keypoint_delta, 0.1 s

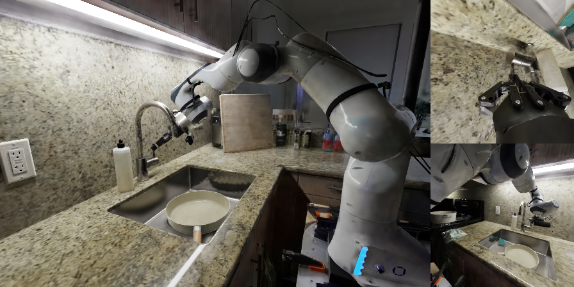R -297 255 982, -78 63 -8, 4 -8 -100, 12. Camera 384, 0 23 97, 100 1 0

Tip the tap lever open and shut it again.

R503489459512512507512520531
